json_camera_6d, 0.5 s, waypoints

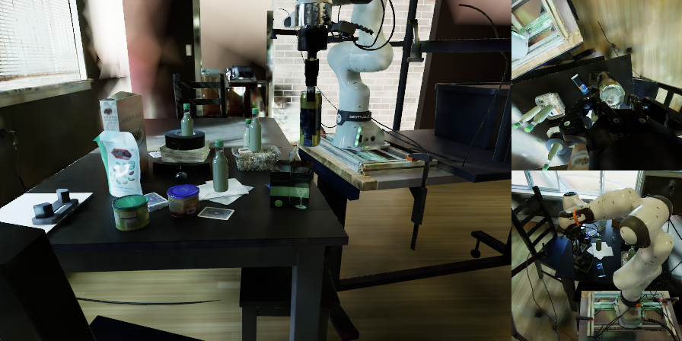R 147 -195 867, 3 94 33, -18 33 -92, 54. Camera 402, 0 -95 -32
{"arm": {"position": [0.147, -0.195, 0.867], "rotation": [0.983, 0.032, -0.183, -0.183, 0.334, -0.925], "gripper": 0.054}}

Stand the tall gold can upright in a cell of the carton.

{"arm": {"position": [0.122, -0.102, 0.896], "rotation": [0.976, 0.066, -0.209, -0.219, 0.305, -0.927], "gripper": 0.014}}
